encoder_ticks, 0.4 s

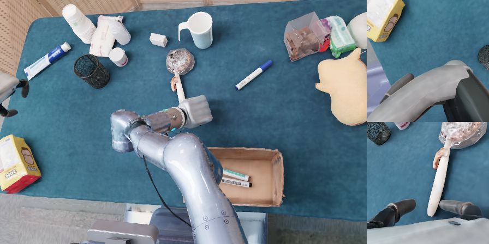R joints 98 -122 46 -38 46 84 -31, 437 -7 43, 40 61 -68, 52 -77 -38, 37, tips -13 96 119, -31 128 143, -34 76 91, -46 75 79, -60 76 58. L joints -60 -26 22 -118 62 42 16, 363 405 239, -9 3 -100, 97 -24 -10, 39, tips 3 93 118, 20 133 139, 25 79 87, 42 76 78, 55 79 64. Camera 161 -191 859, 27 21 -94, 11 -98 -18
3164,661,2576,1611,2569,3007,1692,37,-13,96,119,-31,128,143,-34,76,91,-46,75,79,-60,76,58,1360,1758,2297,705,2750,2528,2227,39,3,93,118,20,133,139,25,79,87,42,76,78,55,79,64

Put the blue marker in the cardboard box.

3100,760,2457,1447,2583,2962,1626,44,-13,96,118,-31,128,143,-34,76,91,-46,75,79,-60,76,58,1360,1758,2297,705,2750,2528,2227,44,2,94,117,20,133,139,25,79,87,42,76,78,55,79,64
